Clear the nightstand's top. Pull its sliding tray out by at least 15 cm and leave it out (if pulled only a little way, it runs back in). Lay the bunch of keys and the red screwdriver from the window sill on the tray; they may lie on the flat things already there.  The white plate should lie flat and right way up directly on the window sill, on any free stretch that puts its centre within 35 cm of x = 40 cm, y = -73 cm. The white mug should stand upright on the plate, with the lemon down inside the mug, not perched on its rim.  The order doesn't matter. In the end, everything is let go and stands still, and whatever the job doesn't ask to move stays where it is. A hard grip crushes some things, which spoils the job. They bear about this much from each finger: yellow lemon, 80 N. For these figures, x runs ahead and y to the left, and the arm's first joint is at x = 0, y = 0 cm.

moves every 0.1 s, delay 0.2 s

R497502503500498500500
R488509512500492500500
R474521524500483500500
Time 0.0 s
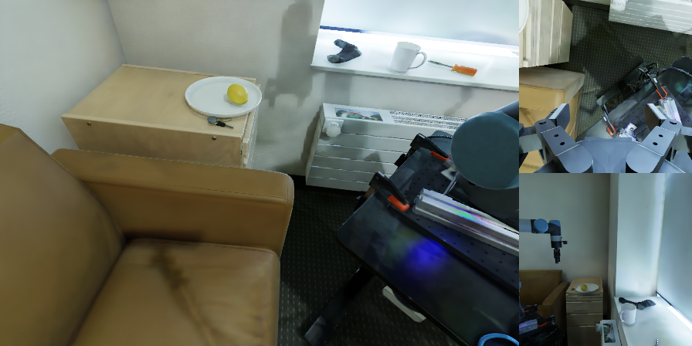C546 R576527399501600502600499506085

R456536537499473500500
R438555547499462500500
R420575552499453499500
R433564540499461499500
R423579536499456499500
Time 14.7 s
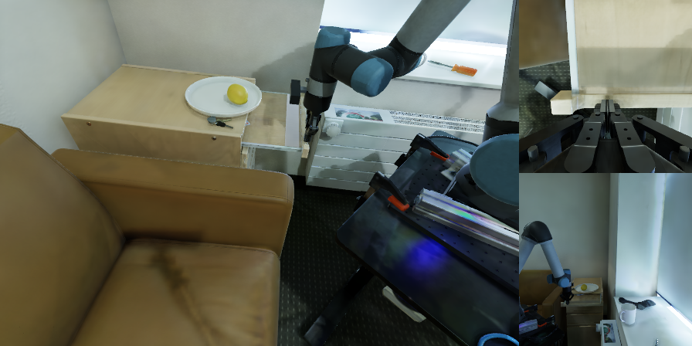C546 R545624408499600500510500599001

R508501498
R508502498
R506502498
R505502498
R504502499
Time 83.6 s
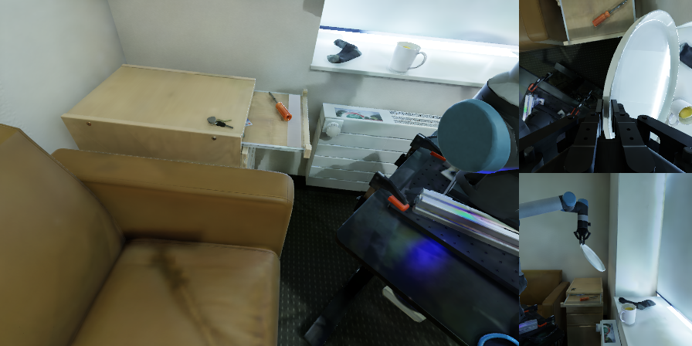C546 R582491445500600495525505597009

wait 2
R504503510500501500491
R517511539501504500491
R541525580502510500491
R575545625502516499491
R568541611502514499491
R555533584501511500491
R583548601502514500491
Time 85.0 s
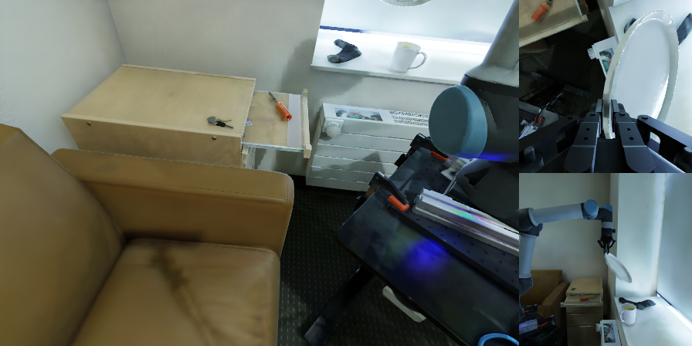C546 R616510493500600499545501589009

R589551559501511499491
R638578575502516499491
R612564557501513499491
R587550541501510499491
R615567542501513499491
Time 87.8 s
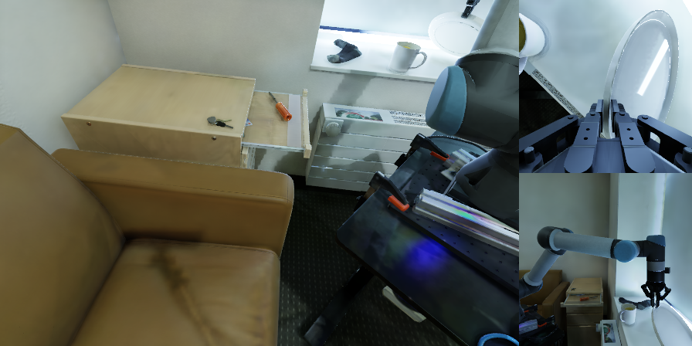C546 R700560527503600503572496570009

R492516493
R491515492501500499491
R490516491502500498491
R489517489
R488517489
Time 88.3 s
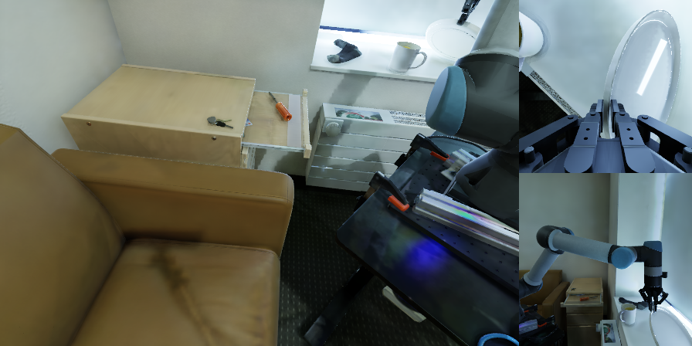C546 R698565525504600504572495570008

R488518488502500498492
R488518488
R489516489
R489517489501500498492
R489517489
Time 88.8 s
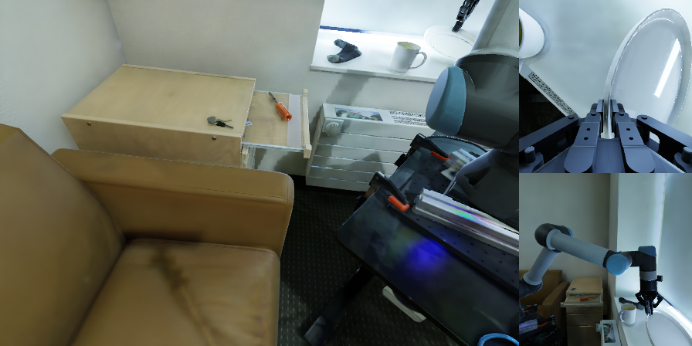C546 R695571522505600506572492569008

R489518490501500498493
R490519489
R490520490502500498493
R490520489
R490520489502500498493
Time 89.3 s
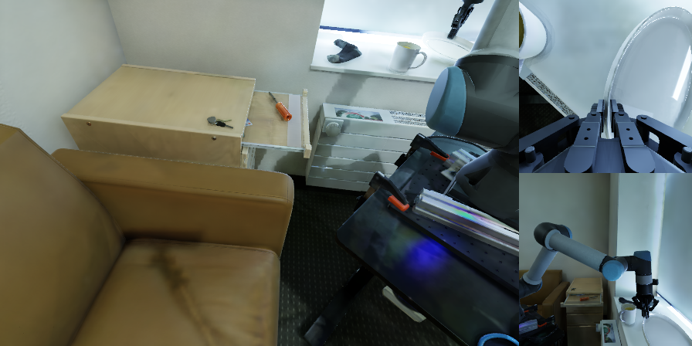C546 R692577520507600507571490569007

R490518490
R491518491501500498493
R492519492
R492520492501500498493
R492522492502500498494
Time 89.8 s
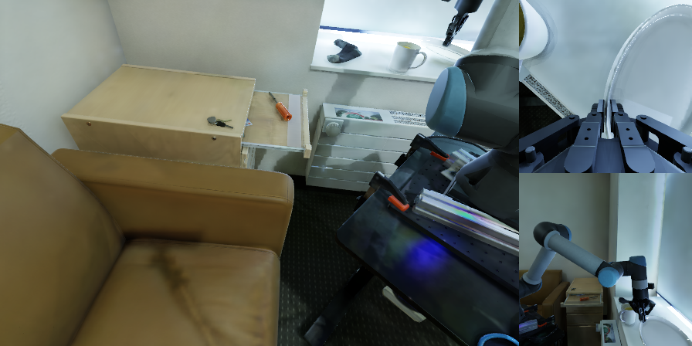C546 R690583517509599509571488569006

R492523492
R492524492502500498494
R493524492
R493523493
R494523493501500498494
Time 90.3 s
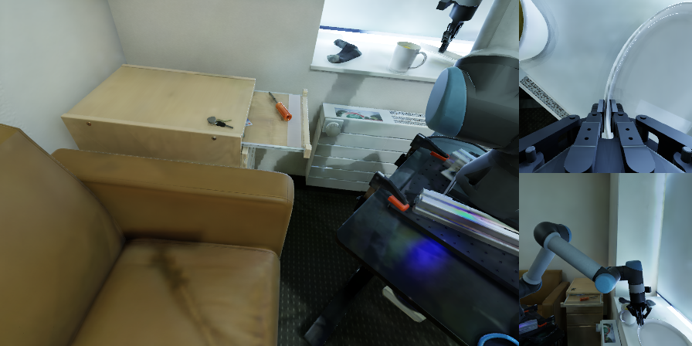C546 R688589515511599512571484569006

R494522494
R495521494
R495520495
R496519495
R496518495500500499494
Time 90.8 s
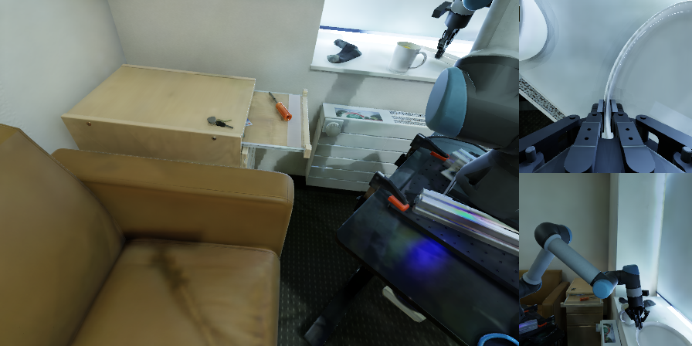C546 R687594515513598513571482568006

R496517495
R497516495
R497515495
R497515495
R497514495
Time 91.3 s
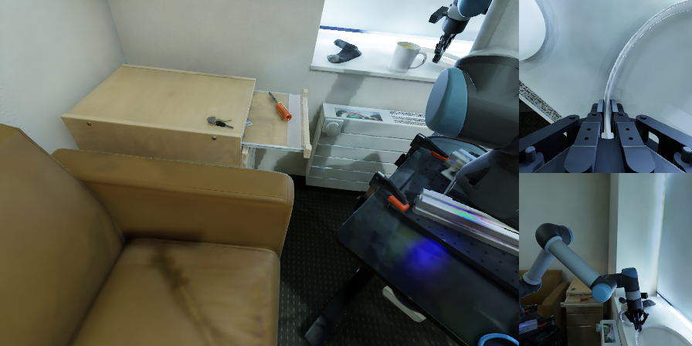C546 R686597514514598514571480568006

R497513496
R497512496
R497511496
R497511496499500500493
R497510496
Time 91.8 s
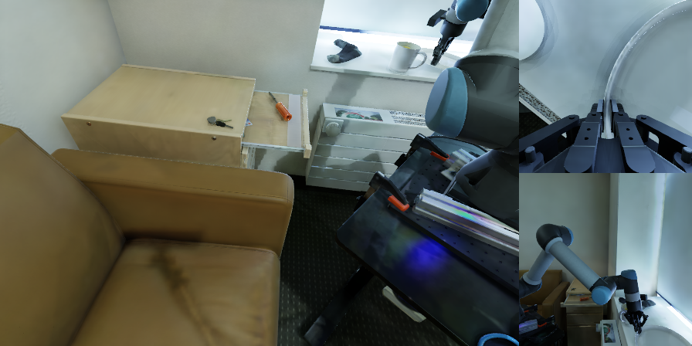C546 R686600514514598514570480568007

R497510496
R497510496
R497510495
R497509495499500500493
R497509495
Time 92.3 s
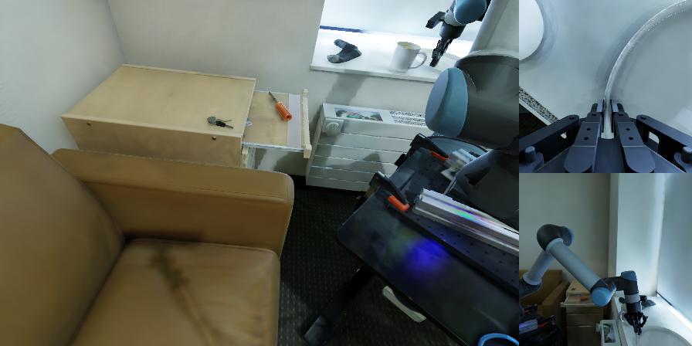C546 R686601514514598515570480568007

R497509496
R497510496
R497510496
R497509496499500500493
R497508496
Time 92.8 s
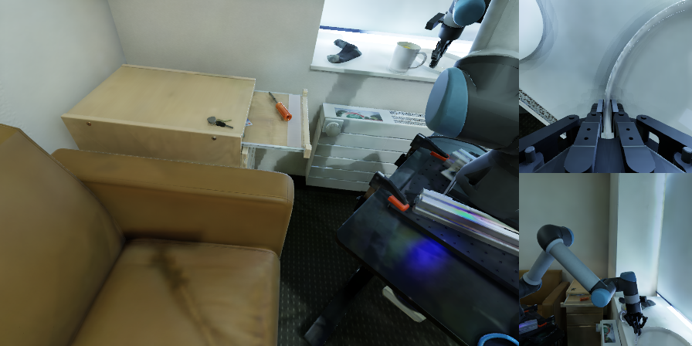C546 R686602514515598515570479568007

R497507496
R497507496
R497506496
R498506496
R498504497
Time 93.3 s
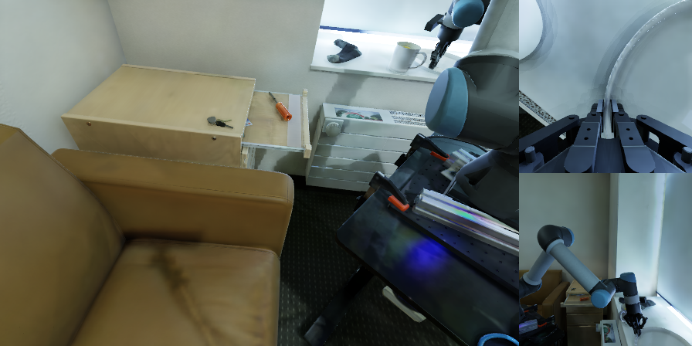C546 R686603514515598515570479568007

R499503498
hold
hold
hold
hold
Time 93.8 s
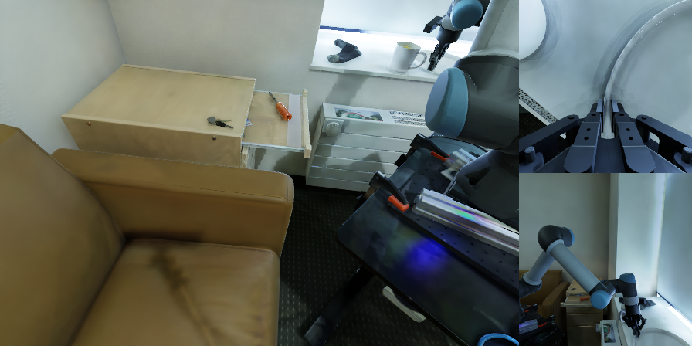C546 R685604513515598514570480568007

hold
R500499500500500500523
R500498500500500500523
R499488499500500500523
R497478497500500500523
R489461494499501502512
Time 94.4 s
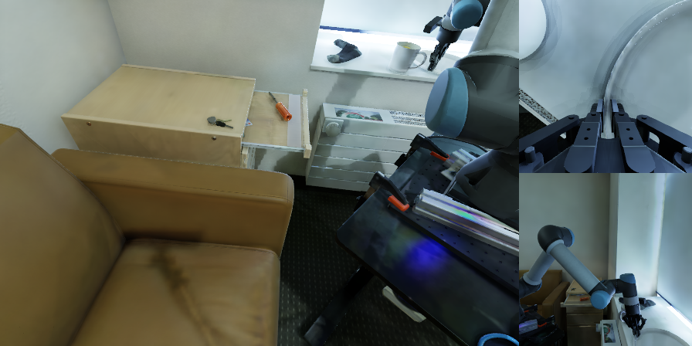C546 R685604512514598514570480568024

R482447492497502504500
R471439489493504509500
R462434487489505513500
R468447491491505511500
R477461494493503508500
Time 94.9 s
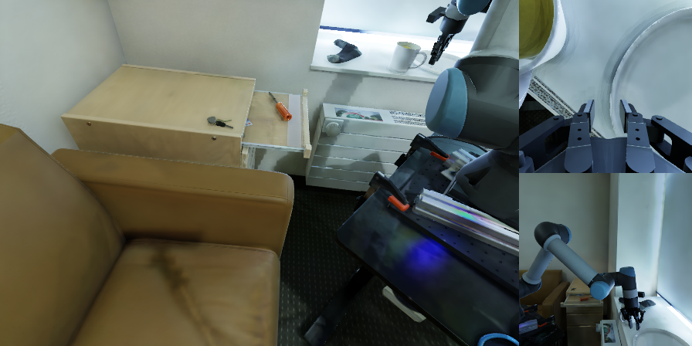C546 R679591509508599507573489567030

R487474498497502504500
R494483500
R498488502
R500491502
R500493503
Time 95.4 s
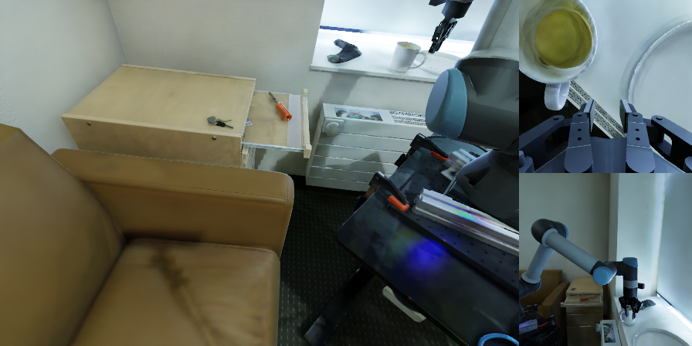C546 R674585508503600502575497566030

R501495502
R501497501
hold
hold
hold
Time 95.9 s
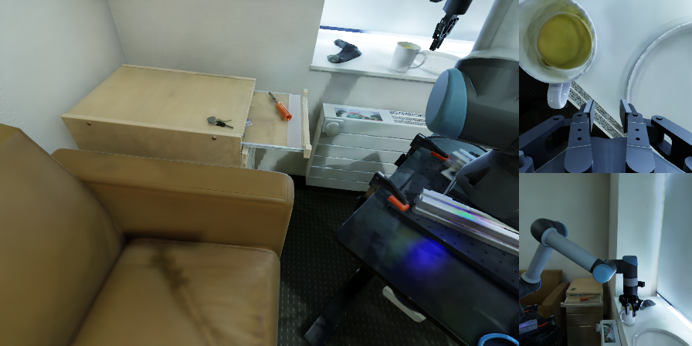C546 R674583508503600503575496566030

R500502500
R500502500
R500502499
R500502499
R500502499
R500502499
R500502499
R500502499
R500502499
R500502499
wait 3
R493495506498501502500
R477482519496502505500
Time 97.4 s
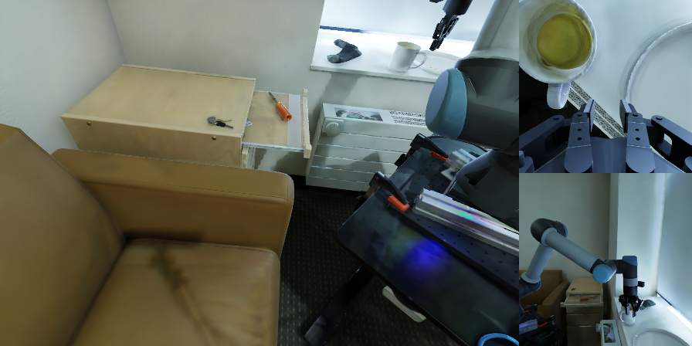C546 R674583508502600502575497566030

R460469529493503508500
R455464531492504509500
R462470524494503507500
R474479516496502505500
R485487509498501503500
R492492505
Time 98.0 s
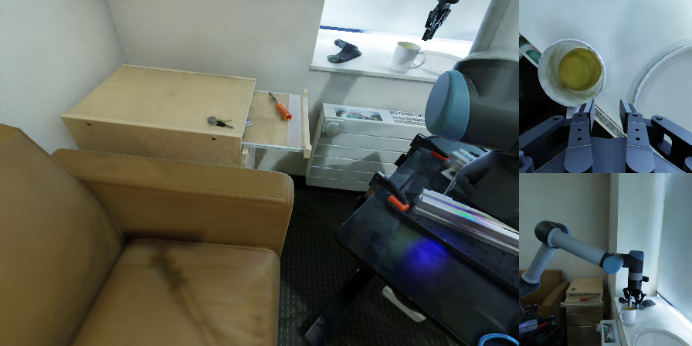C546 R664576515496600496577506563030

R495495504
R497496503
R498497502
R499498501
hold
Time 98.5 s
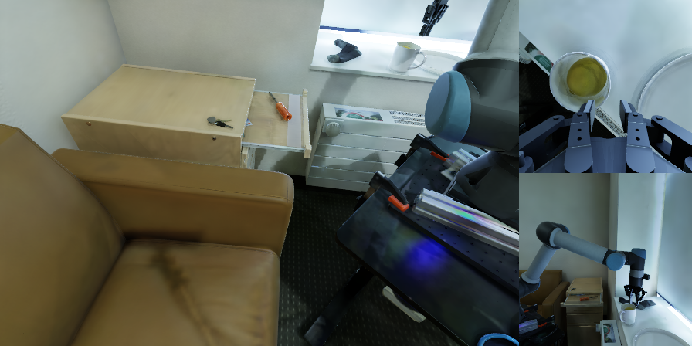C546 R662574516494600495577508563030

hold
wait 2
R496504503500500499492
R493507505500500499492
R490510507500500499492
R489512508
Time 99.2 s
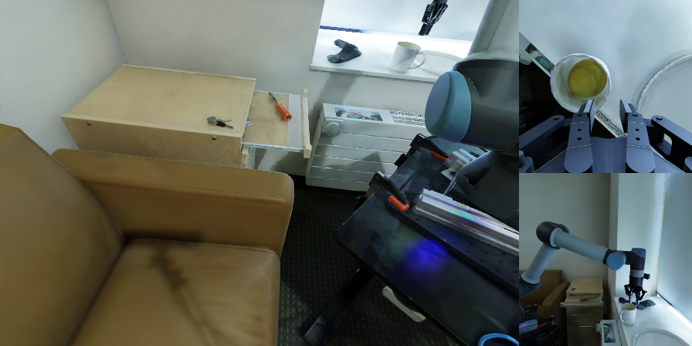C546 R662574517494600495577507563030

R489511508
R492512506
R495512504
R498513502
R499513501
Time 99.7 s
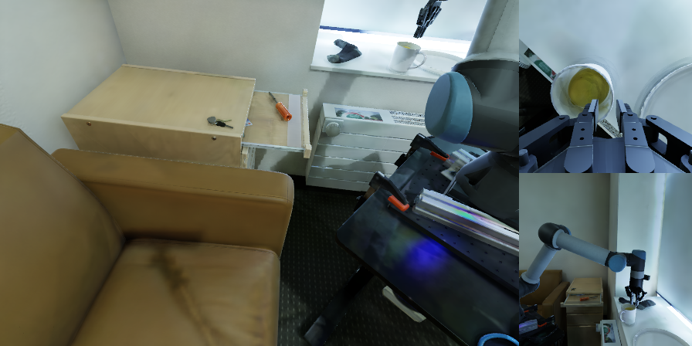C546 R658577519495600495577507563022

R500513500
R500513500
R500512499
R500511499
R500510499
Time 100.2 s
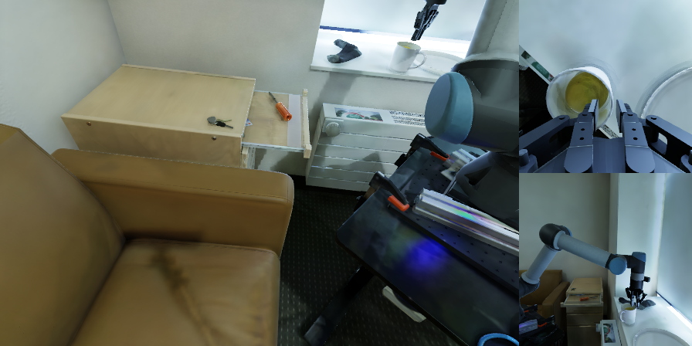C546 R658580519495600496577507563022

R500510499
R500509499
R500509498
R500509498
R500508498
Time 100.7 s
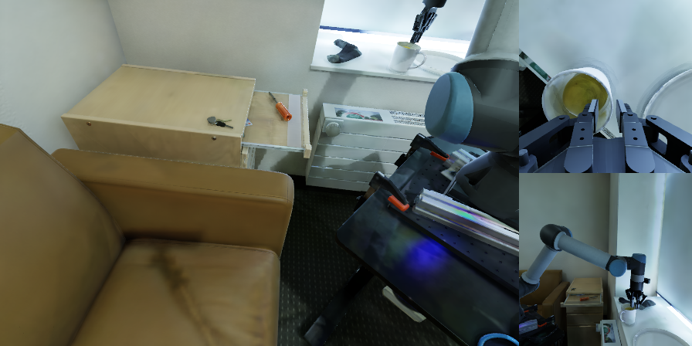C546 R658582520495600496577507563022

R500508498
R500508499
R500508499
R500507499
R500507498
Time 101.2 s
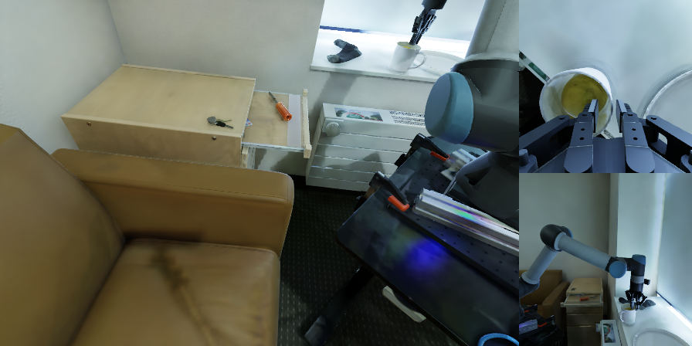C546 R658584520495600496577507563022

R500507498
R500507498
R500508498
R500507499
R500506499
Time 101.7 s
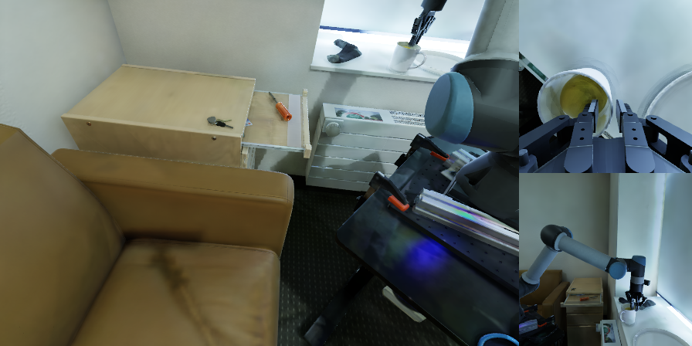C546 R658585519495600496577507563022

R500505499
R500504498
R500504498
R500503498
R500502499
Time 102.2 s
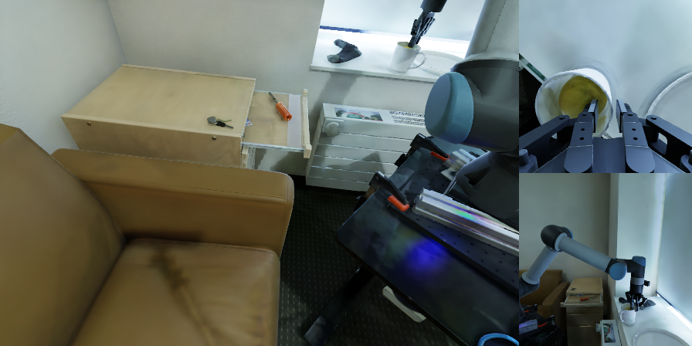C546 R658586519495600496577507563022

hold
hold
hold
hold
R500499500500500500478
R500499500500500500478
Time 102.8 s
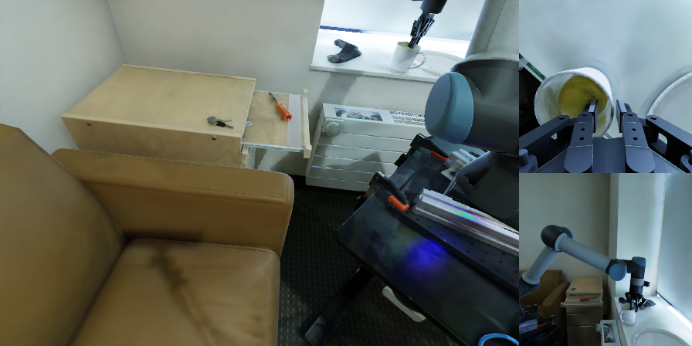C546 R658586519495600495577507563022

R500499500500500500478
hold
R500499500500500500492
R500499500500500500494
R500491500500500500494
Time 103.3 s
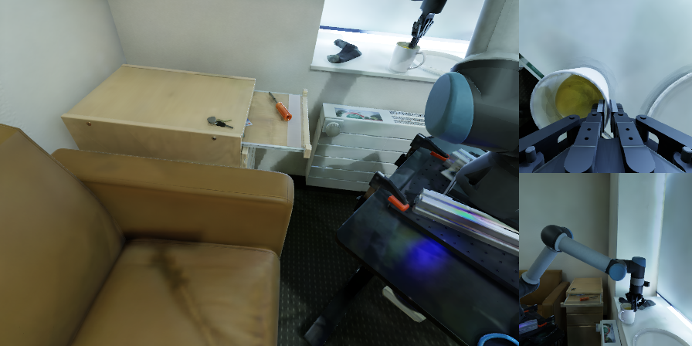C546 R658586519495600495577507563006

R500482500500500500494
R500466500
R500451501
R500455502
R500464502
R500475502
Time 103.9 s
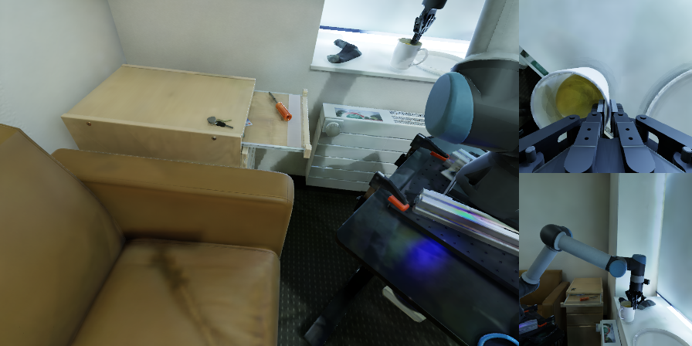C546 R658579519494600494577508563006

R501484502
R501488502
R501492502
R501495502
R501498501
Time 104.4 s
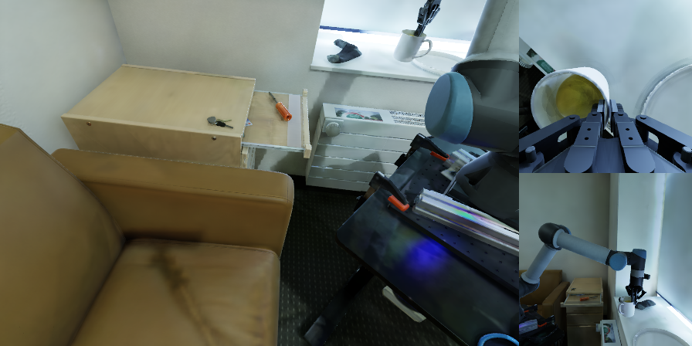C546 R658574519495600495577507563006

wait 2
R500502500
R504502503
R515501510500502501494
R532500520500504501494
R552501530500507501494
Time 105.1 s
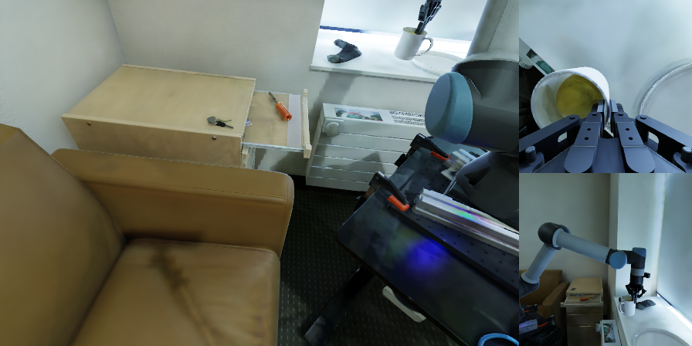C546 R659573520495600496577507563006

R572501538499510501494
R589502541499512500494
R602504540499513500494
R610506536499514500494
R612509528499514500494
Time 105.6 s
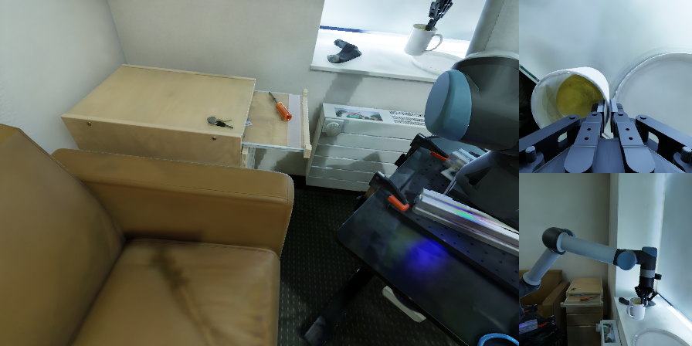C546 R678572530494600497583507556006

R607511520499514501494
R597512512499513501494
R581512505499511501494
R560511501499508501494
R539510499499506501494
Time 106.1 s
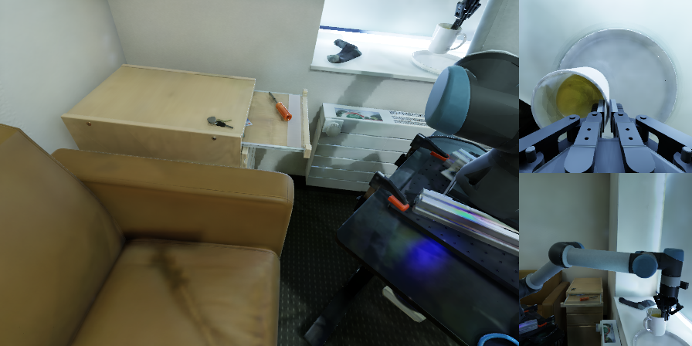C546 R712573538494600497590507543006

R523508498499503501494
R512507498
R505507499
R502507499
R501506499
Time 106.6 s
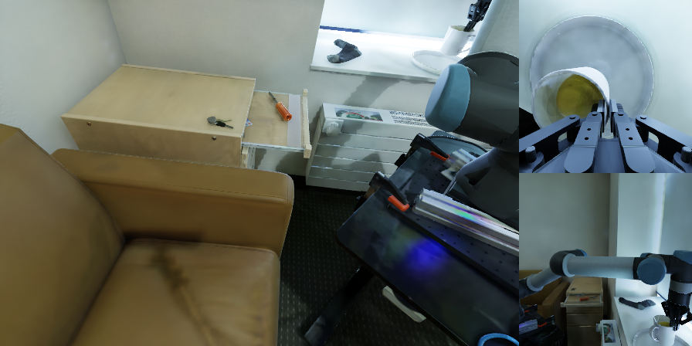C546 R719574538494600497591507540006

R500506499
R500504499
R500503499
hold
hold
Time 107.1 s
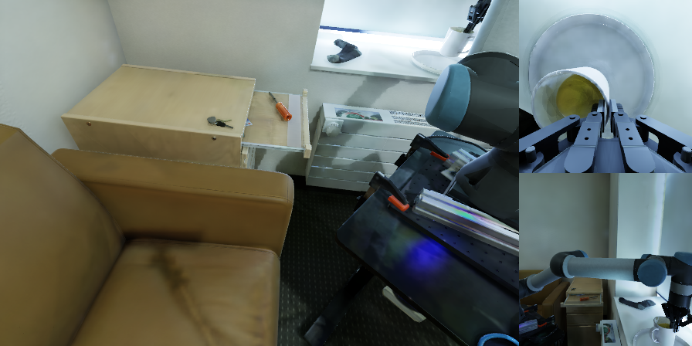C546 R719575537493600497592508540006

hold
hold
hold
R499502501
R499505501
R499507501
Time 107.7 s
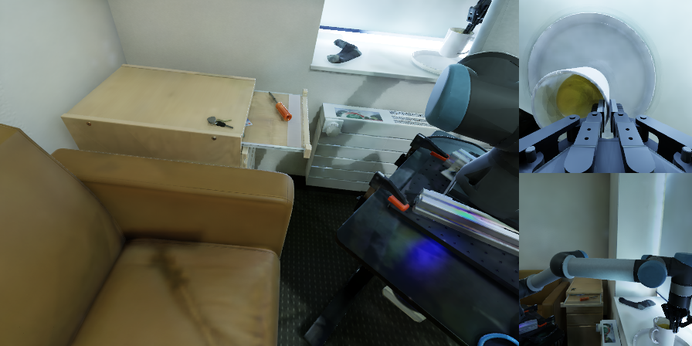C546 R719576537493600496591508540006

R498509501
R498509501
R498508501
R498507501
R498506501
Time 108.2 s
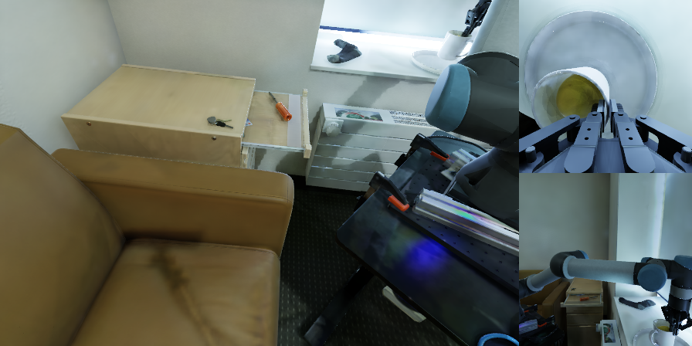C546 R719580537493600496591508540006

R498505502
R498504502
R498503502
R498503501
R498504501
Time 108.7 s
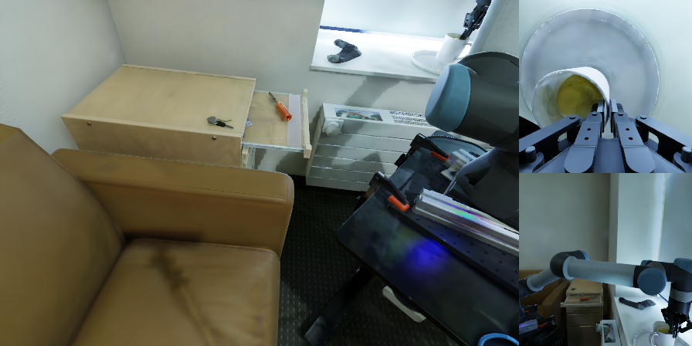C546 R719582537493600497592508540006

R498504501
R498503501
R498503501
R498503501
R498502501
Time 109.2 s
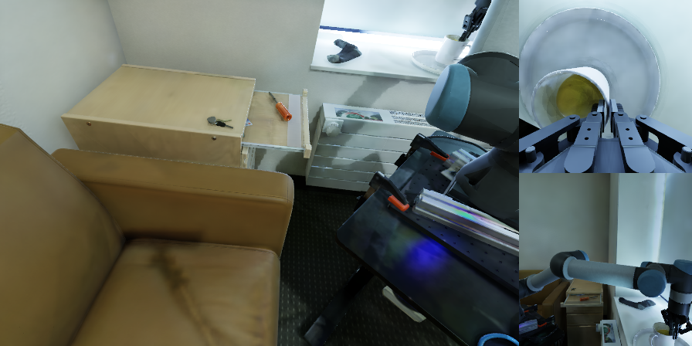C546 R719583537493600497592508540006

R498502501
R497502502
R497502502
R497503502
R498503501
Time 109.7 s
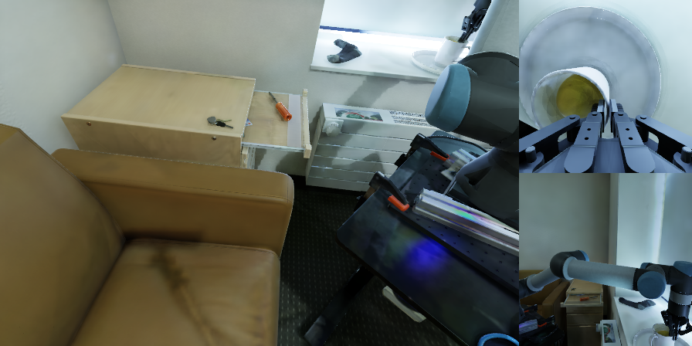C546 R719584537493600497592508540006

R498503501
R498502501
R498501501
R498500501
R498500501
